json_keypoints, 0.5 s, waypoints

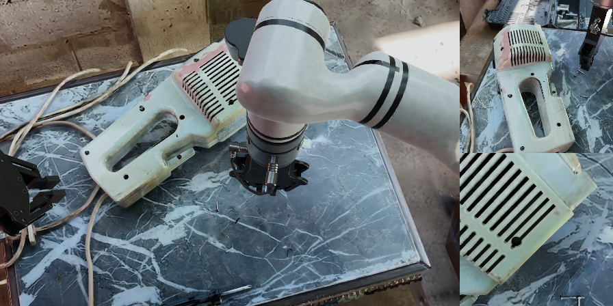R 359 -92 35, 0 0 -100, -38 -93 0, 12. L 387 148 129, 13 -66 -74, -98 -19 0, 13. Camera 119 21 790, 36 -10 -93, -26 -96 0
{"right": {"points": [358.8, -91.4, 154.9, 365.4, -76.8, 34.9, 353.1, -106.9, 35.0]}, "left": {"points": [372.1, 227.0, 217.7, 371.3, 145.1, 128.5, 403.3, 151.2, 128.6]}}

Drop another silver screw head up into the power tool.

{"right": {"points": [359.9, -89.0, 125.5, 366.7, -74.7, 5.5, 354.7, -104.3, 5.5]}, "left": {"points": [372.1, 226.9, 217.9, 371.6, 145.1, 128.7, 403.0, 151.1, 128.8]}}
